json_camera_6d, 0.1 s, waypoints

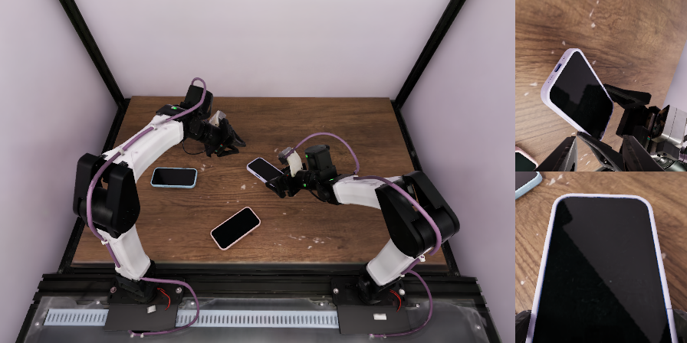R 60 21 909, -71 -3 70, 63 -47 62, 75. L -56 -73 846, 70 25 67, 66 -58 -47, 26. Camera 845, 1 -54 -84
{"right": {"position": [0.060, 0.021, 0.909], "rotation": [-0.309, -0.883, -0.352, 0.631, -0.467, 0.619], "gripper": 0.075}, "left": {"position": [-0.056, -0.073, 0.846], "rotation": [-0.275, -0.776, 0.567, 0.663, -0.580, -0.473], "gripper": 0.026}}

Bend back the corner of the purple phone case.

{"right": {"position": [0.050, -0.004, 0.891], "rotation": [-0.277, -0.847, -0.453, 0.593, -0.522, 0.613], "gripper": 0.058}, "left": {"position": [-0.052, -0.078, 0.845], "rotation": [-0.260, -0.793, 0.551, 0.660, -0.563, -0.498], "gripper": 0.026}}
